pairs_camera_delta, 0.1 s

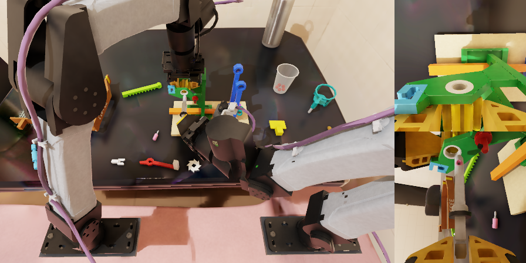R -32 -19 524, -59 -47 66, 40 54 74, 9. L -34 -132 588, 0 43 90, 100 2 0, 30. Camera 547, 0 -57 -82

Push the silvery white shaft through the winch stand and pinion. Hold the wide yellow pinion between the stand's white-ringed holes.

R: position x=-2 y=-4 z=-4 rotation rx=+0.1 ry=-0.8 rz=+0.2 grip=-9 | L: position x=-3 y=-2 z=-3 rotation rx=+0.5 ry=+0.2 rz=-1.2 grip=-30
